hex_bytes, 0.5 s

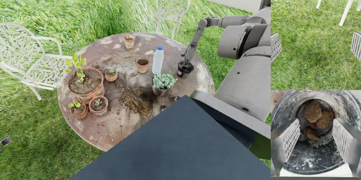R 380 691 708, 1 100 0, 32 -1 95, 43. L -720 736 161, -45 68 58, 80 1 60, 81. Base. Head -36 54. Camera 777, 1 82 57, 100 -1 0

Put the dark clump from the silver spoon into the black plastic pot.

7D27566BE810809940731800800800800800800005800800800800800
